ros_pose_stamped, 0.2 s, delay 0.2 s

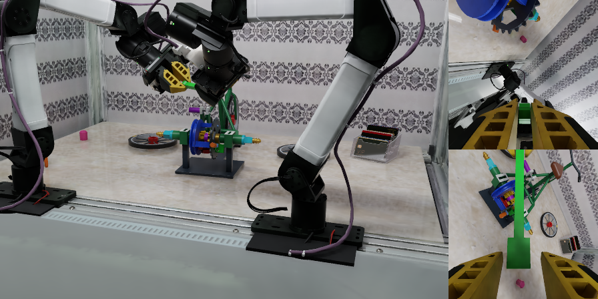R 146 -89 234, 76 20 -62, 63 -46 63, 38. L 230 28 232, -14 -85 -50, 63 -47 62, 10. Camera -865 -412 398, 92 29 -27, 30 -95 1
right_pose: {position: {x: 0.1457, y: -0.0895, z: 0.2342}, orientation: {x: 0.747, y: 0.500, z: 0.412, w: 0.145}}
right_gripper: {position: 0.0385}
left_pose: {position: {x: 0.2300, y: 0.0285, z: 0.2318}, orientation: {x: 0.826, y: 0.261, z: -0.227, w: 0.445}}
left_gripper: {position: 0.0098}

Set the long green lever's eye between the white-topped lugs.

right_pose: {position: {x: 0.1475, y: -0.0813, z: 0.2354}, orientation: {x: 0.750, y: 0.499, z: 0.416, w: 0.125}}
right_gripper: {position: 0.0396}
left_pose: {position: {x: 0.2301, y: 0.0285, z: 0.2317}, orientation: {x: 0.826, y: 0.261, z: -0.227, w: 0.445}}
left_gripper: {position: 0.0000}
